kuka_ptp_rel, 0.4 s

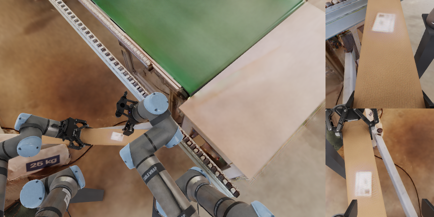R joints -50 -63 -122 -61 109 -38, 332 -88 738, 8 49 -87, 99 -16 0, 87. L joints -62 -57 -139 -97 50 123, 280 108 613, 3 -71 -71, -100 -4 0, 82. Camera 21 -275 1606, 41 2 -91, 6 -100 0

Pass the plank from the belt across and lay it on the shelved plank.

R: PTP_REL {A1 -7.73, A2 -1.24, A3 2.81, A4 -2.16, A5 0.43, A6 -0.91}
R: GRIP(87.6)
L: GRIP(42.6)
